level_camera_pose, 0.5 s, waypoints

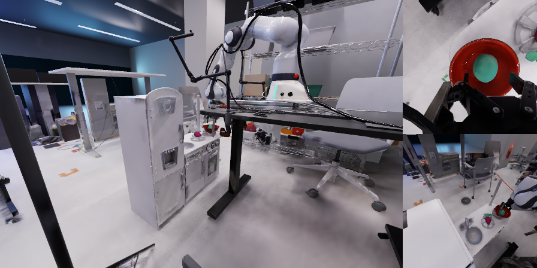R 93 315 1402, -4 100 2, -95 -3 -31, 75. Camera 434, 0 29 96, 100 0 0
R523579601496600502405497469075

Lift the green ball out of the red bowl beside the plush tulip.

R522593601495600503405496469035
